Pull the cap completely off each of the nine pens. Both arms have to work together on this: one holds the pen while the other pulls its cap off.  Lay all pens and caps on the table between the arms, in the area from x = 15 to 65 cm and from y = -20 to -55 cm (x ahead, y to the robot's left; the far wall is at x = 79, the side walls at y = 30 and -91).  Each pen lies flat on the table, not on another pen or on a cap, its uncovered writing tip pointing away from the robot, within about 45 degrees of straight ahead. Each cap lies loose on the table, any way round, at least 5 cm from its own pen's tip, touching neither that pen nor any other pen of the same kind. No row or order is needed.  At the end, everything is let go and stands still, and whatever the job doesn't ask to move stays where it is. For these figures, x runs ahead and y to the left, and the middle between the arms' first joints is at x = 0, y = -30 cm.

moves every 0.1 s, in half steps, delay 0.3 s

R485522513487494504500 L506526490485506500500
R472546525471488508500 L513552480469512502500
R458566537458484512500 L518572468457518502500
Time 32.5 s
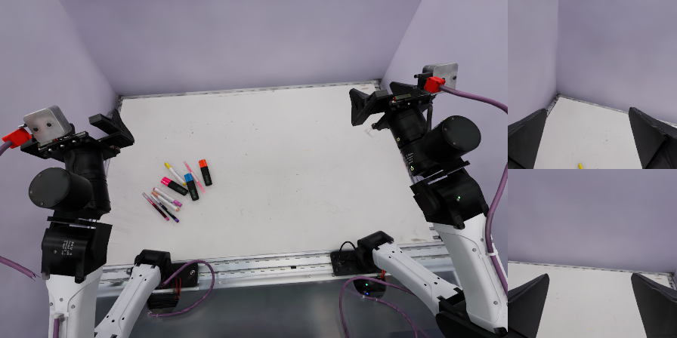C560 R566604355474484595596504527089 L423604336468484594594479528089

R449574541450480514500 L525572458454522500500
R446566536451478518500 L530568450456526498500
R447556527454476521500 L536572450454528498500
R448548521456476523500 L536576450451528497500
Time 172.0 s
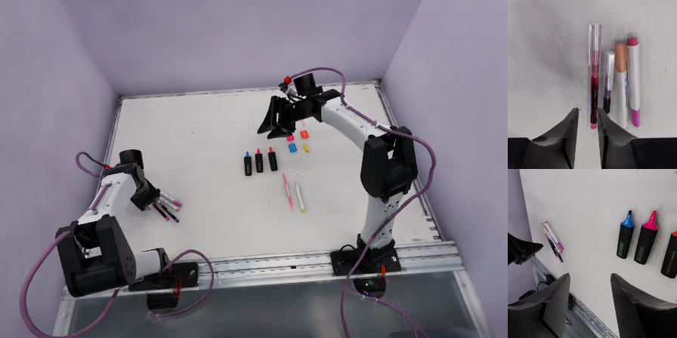C560 R510681380424562520564575512045 L417709331475595516562504579020

R501504504 L500498508503504497500
R501504504 L502498506
R501504504 L502498506
R501504504 L500496506
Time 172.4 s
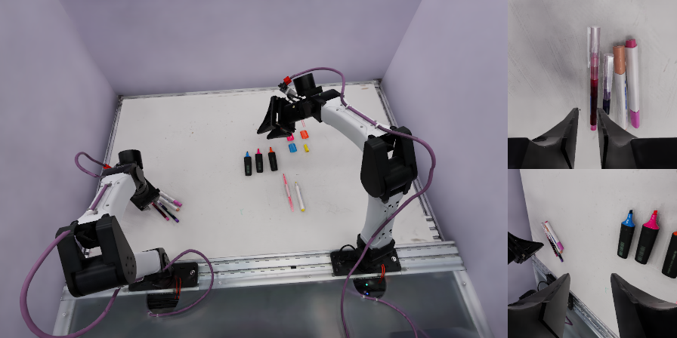C560 R510681380424562519564576512045 L417709331475595516563503578020

R501504504 L502496506
R501504504 L502496506
R499504504 L502496506
R501504504 L502496506
R501504504 L502496506
R499504502 L500496506
R501504504 L500496506
R501504504 L500496506
R501504504 L500496506
R499504502 L500496506
R499504502 L498496507
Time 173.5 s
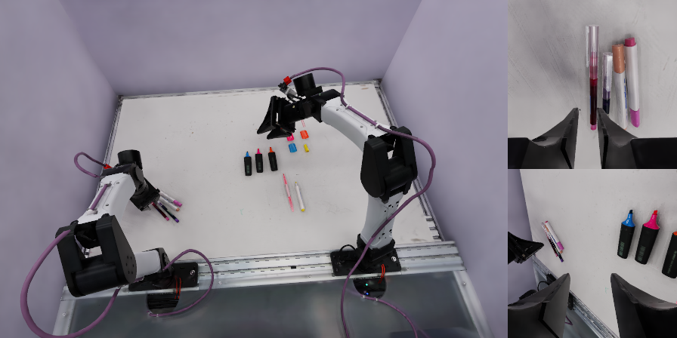C560 R510681380424562519564576512045 L417709331476596517564502577020

R501504504 L498496507
R501504504 L498496507
R499504504 L497496505
R499504502 L497496505
R501504504 L499496504
R501504504 L499496504
R501504504 L499496504
R501504502 L496516507504498501500
R501504502 L494532508
R501504502 L493534506
R501504502 L495536504
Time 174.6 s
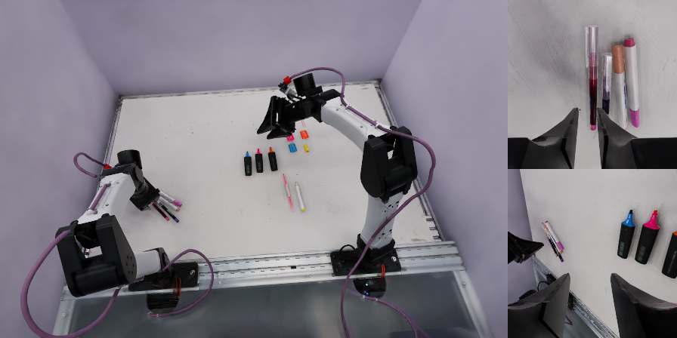C560 R510681380424562519564576512045 L417709332476596517564502577020

R501504504 L496530509
R499504504 L498528509
R499502502 L500526506
L499522504
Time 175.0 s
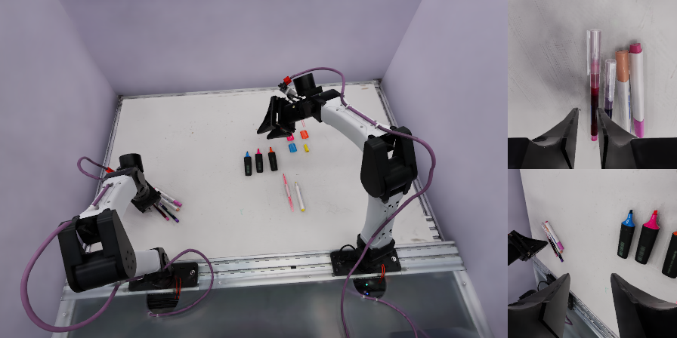C560 R510681380424562519564576512045 L417714332476596517563502578020

L499518504
L500520500
L499520502
L499520502
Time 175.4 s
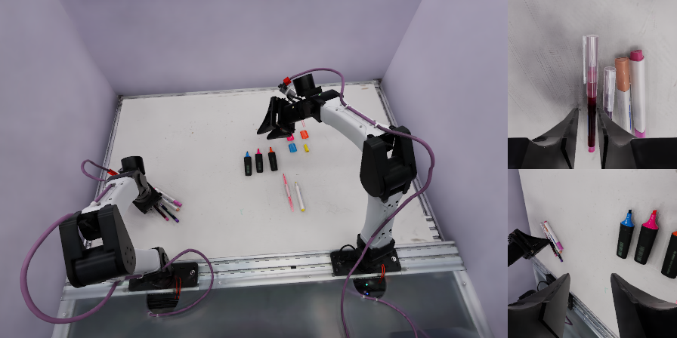C560 R510682380424562519564576512045 L417718332476595518563501578020

L500518500
L500518500
L499518498
L499518498
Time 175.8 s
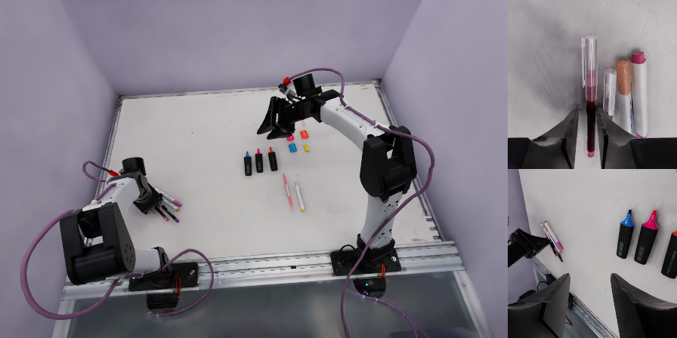C560 R510682380424562519564576512045 L417719333476595519563501577019

L499518498
L499518498
L501518496
L501518496
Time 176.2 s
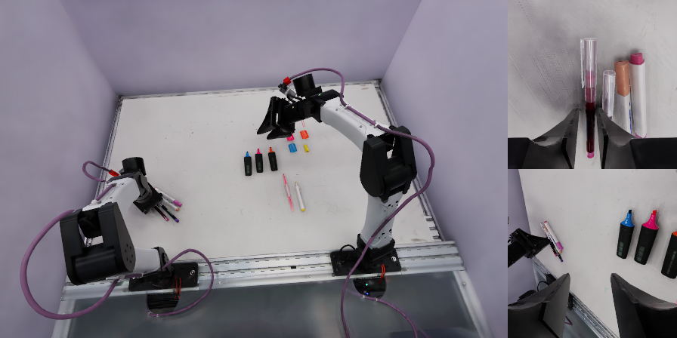C560 R510682380424562519564576512045 L416719333476595519564500577019

L501518496
L501518496
L500518494
L500518494498498499481
L500518494496496499481
L499518490494496500490
L499518488494496500492
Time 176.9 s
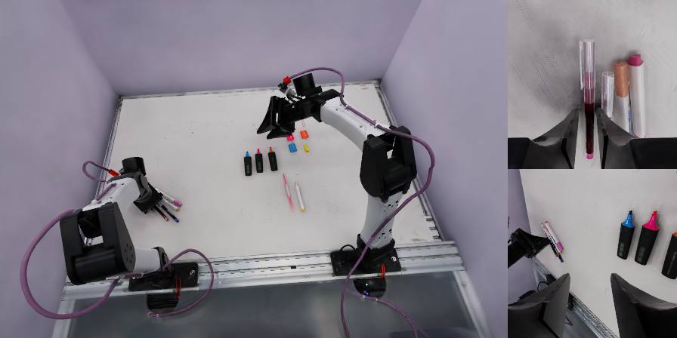C560 R510681380424562519564576512045 L416719334476595520564499577015

L499518488494496500492
L499518488494496500492
L499490488494496500492
L499462488494496500492
L499434488494496500492
L498404494
L497418503
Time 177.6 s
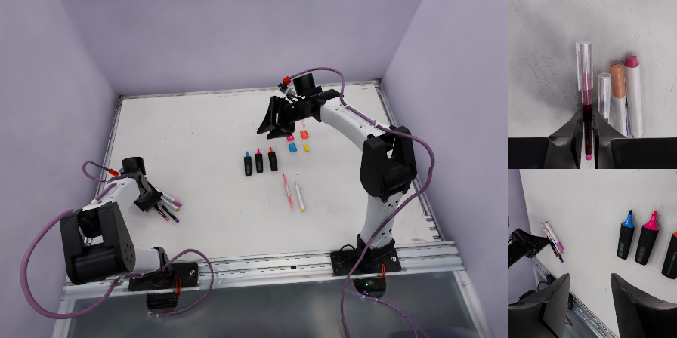C560 R510681380424562519564576512045 L417719334477595520564499577009

L516428504
L535442500
L557446511496500495492
L571446524502504491492
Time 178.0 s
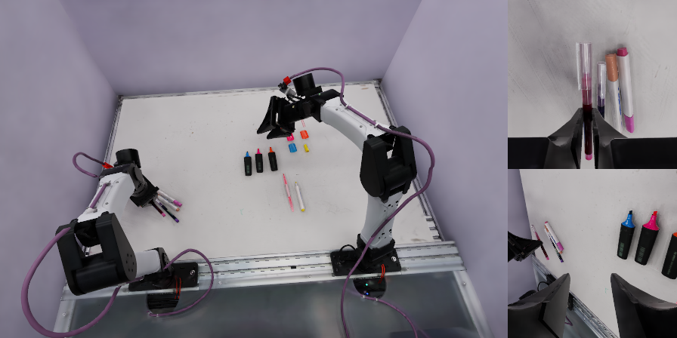C560 R510681380424562519564576512045 L416709334477595520564499577009

L576456526504508484492
L582464527504510478492
L587470530505512474492
L590472533506514471492
